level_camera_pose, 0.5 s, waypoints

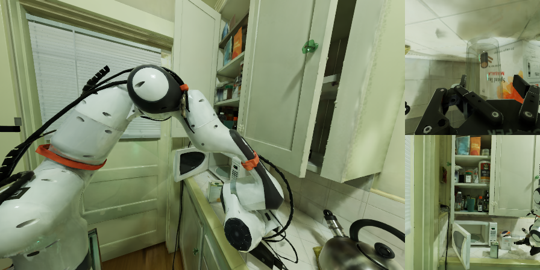R 311 417 492, 60 42 69, -76 0 65, 85. Camera 496, 1 13 99, 100 -7 0
R578604373560542569424500565085

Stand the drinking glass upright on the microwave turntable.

R583607376560544567425499567084
